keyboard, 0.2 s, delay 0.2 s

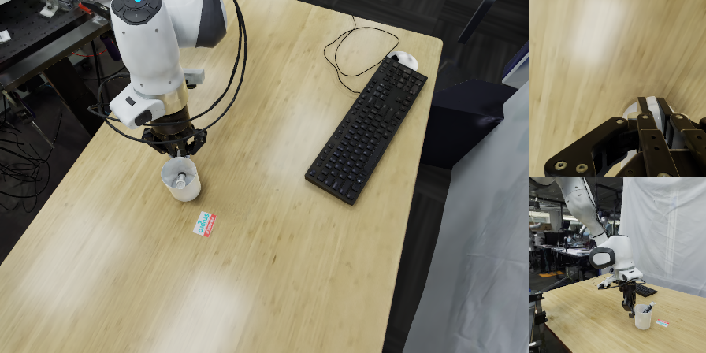R -178 653 366, 0 99 -17, 100 0 -3, 12. Camera 705, 1 90 45, 100 -1 0

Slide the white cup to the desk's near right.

> a16 s37 e16 x1
